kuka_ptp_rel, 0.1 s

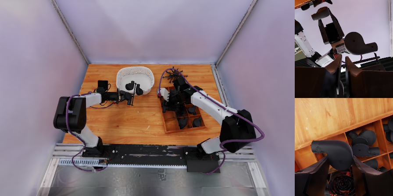R joints 27 86 60 -39 -25 -49, 270 -116 106, 14 54 -83, 98 -18 5, 40. L joints -2 97 46 -2 69 -108, 317 122 159, 17 -94 -29, 94 8 33, 4. Camera -110 -2 853, 51 3 -86, 2 -100 -2

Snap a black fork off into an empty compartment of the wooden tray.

R: PTP_REL {A1 -0.06, A2 0.15, A3 -0.43, A4 0.20, A5 0.23, A6 -0.14}
R: GRIP(0.0)
L: GRIP(0.0)
